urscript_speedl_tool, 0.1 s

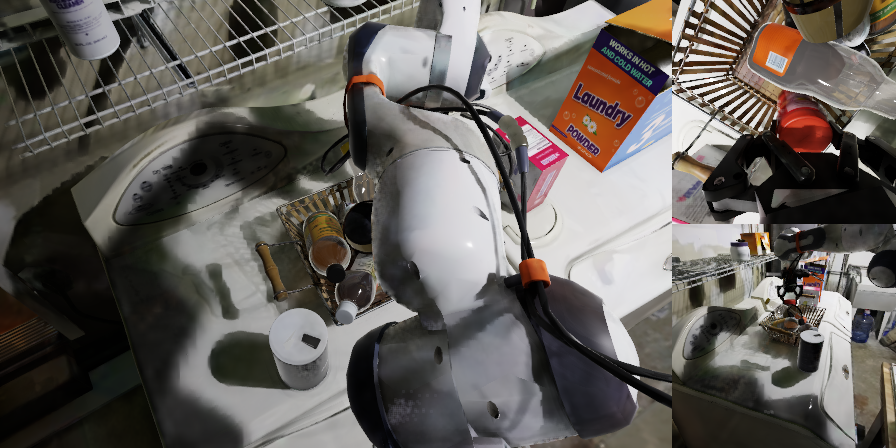R 146 658 565, -1 100 -9, -85 3 52, 65. Camera 773, 0 83 56, 100 0 0

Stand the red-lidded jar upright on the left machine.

speedl(in_tool([-0.022, -0.021, -0.115, 0.00, 0.00, 0.00]), a=5)
rq_move(177)
